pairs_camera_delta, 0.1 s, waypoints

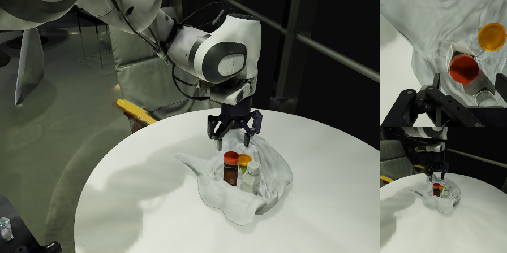R 116 54 862, 0 85 53, 98 -12 18, 70. Camera 648, 0 -85 -53

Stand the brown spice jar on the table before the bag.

position x=+0 y=+2 z=+1 rotation rx=+0.0 ry=-0.5 rz=+0.0 grip=+1
